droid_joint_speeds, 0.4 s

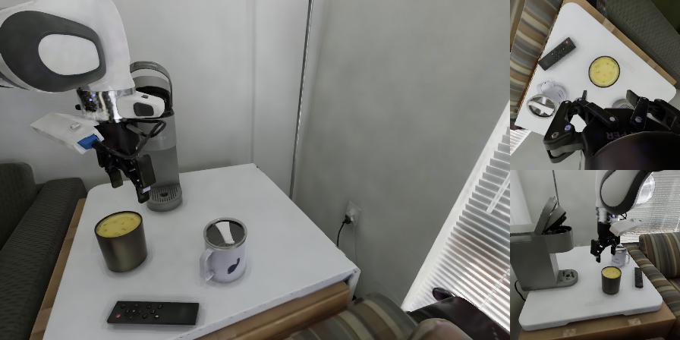R joints 15 35 -3 -105 4 141 9, 636 136 157, 0 0 -100, 1 100 0, 89. Camera 408 -302 442, 77 46 -45, 54 -84 5

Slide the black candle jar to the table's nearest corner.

[0.00, 0.14, 0.01, 0.03, 0.01, 0.11, 0.00, 0.00]
